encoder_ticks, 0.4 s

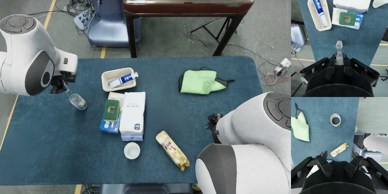R joints 1 -41 -1 -155 -1 113 44, 323 -250 310, -1 0 -100, -100 -2 1, 85. L joints 4 1 -3 -120 12 123 40, 560 293 291, 4 18 -98, -100 1 -4, 20. Camera 257 -36 876, 38 0 -92, -2 -100 -1
2055,1582,2040,290,2039,3330,2551,85,2095,2062,2012,688,2182,3445,2505,20

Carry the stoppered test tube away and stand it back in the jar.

2055,1582,2040,290,2039,3330,2551,85,2105,2127,2015,657,2200,3544,2490,0
